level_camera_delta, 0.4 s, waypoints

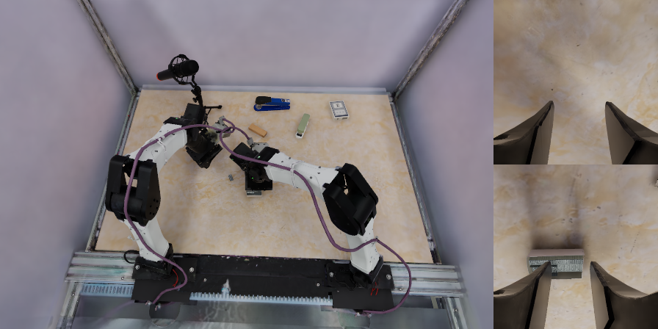R 29 880 368, 1 94 33, 100 -1 0, 38. L -168 852 465, 26 94 20, 62 0 -79, 48. Camera 913, -1 89 46, 100 1 0

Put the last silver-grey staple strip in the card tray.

R511476507497493499501 L500500500500500500501
